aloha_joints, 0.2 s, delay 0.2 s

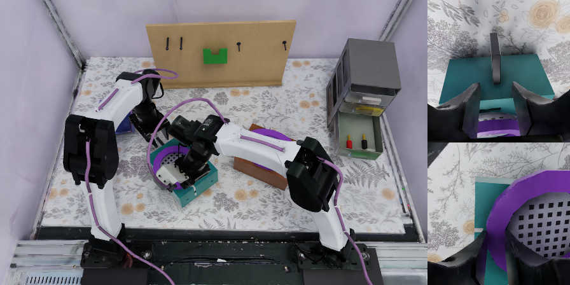R joints 58 119 101 -58 -27 -75, 196 102 109, -27 42 -86, 70 70 12, 20. L joints -12 114 90 -66 1 -52, 346 207 85, 2 -1 -100, 64 -77 2, 38. Camera -173 12 972, 50 2 -87, 1 -100 -2
[-0.206, 1.988, 1.577, -1.143, 0.011, -0.899, 0.43, 1.013, 2.078, 1.765, -1.016, -0.468, -1.309, 0.23]

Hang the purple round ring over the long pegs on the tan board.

[-0.207, 2.015, 1.602, -1.154, 0.006, -0.895, 0.43, 1.013, 2.078, 1.765, -1.016, -0.468, -1.309, 0.00]
